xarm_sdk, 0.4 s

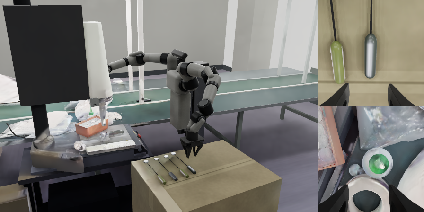R 585 -294 205, 42 15 -89, 33 -94 0, 38. L 261 627 174, 0 0 -100, -100 -8 0, 37. Base. Camera 840 1690 867, -34 -88 -34, -93 36 0
right.set_servo_cartesian([585.4, -294.1, 205.2, -179.7, -26.6, 19.2])
right.set_gripper_position(361)
left.set_servo_cartesian([261.2, 626.6, 174.5, -179.8, -0.1, -85.5])
left.set_gripper_position(353)
base.move(0.0, 0.0, 0.0)

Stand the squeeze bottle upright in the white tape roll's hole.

right.set_servo_cartesian([589.0, -303.2, 202.1, -179.6, -25.4, 18.7])
right.set_gripper_position(372)
left.set_servo_cartesian([261.0, 626.7, 174.4, -179.8, -0.1, -85.5])
left.set_gripper_position(364)
